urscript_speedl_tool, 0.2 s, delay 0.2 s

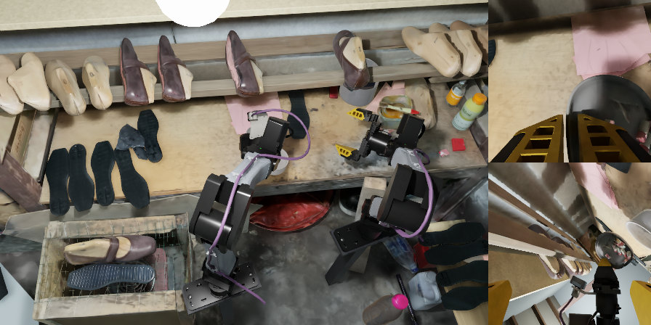R 301 929 676, -81 20 55, -25 74 -63, 92. L 14 956 665, -29 60 75, 96 20 22, 8. Camera 1104, 0 86 52, 100 0 0

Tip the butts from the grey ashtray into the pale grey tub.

speedl(in_tool([0.000, 0.000, 0.000, 0.00, 0.00, 0.00]), a=5) # right
rq_move(0) # right
speedl(in_tool([0.031, 0.030, -0.019, 0.11, 0.16, 0.36]), a=5) # left
rq_move(255) # left
